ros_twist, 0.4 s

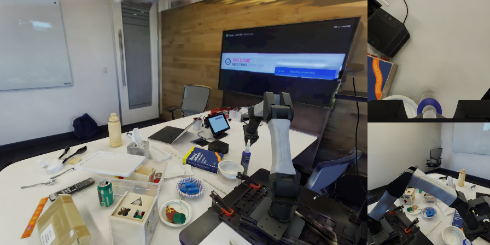R 321 -413 189, 31 -39 -86, -79 -61 -1, 20. Camera -91 567 678, 66 -67 -34, -70 -71 4

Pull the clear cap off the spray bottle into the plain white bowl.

twist: {linear: {x: -0.001, y: 0.003, z: 0.039}, angular: {x: 0.01, y: 0.01, z: 0.00}}
gripper: {position: 0.015}
